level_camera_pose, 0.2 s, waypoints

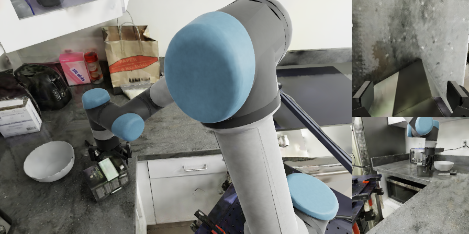R -225 672 485, 1 100 -7, 100 -1 10, 75. Camera 723, 0 67 74, 100 0 0
R444668371501600493600499510075

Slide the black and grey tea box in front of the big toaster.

R441668367
